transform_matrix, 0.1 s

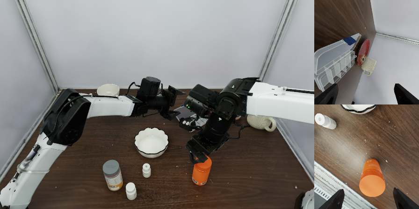R 184 -143 145, 8 15 -98, 68 -73 -6, 75. L 473 -102 114, 45 -82 -36, 33 -22 92, 85. Camera -193 -8 648, 78 1 -63, 1 -100 0
right matrix: 0.731 0.678 0.078 0.184 0.663 -0.733 0.155 -0.143 0.162 -0.062 -0.985 0.145; gripper: 0.075
left matrix: 0.829 0.330 0.452 0.473 0.534 -0.222 -0.816 -0.102 -0.169 0.917 -0.361 0.114; gripper: 0.085

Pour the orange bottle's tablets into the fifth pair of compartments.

right matrix: 0.736 0.673 0.076 0.181 0.666 -0.740 0.099 -0.153 0.123 -0.023 -0.992 0.141; gripper: 0.076
left gripper: 0.086
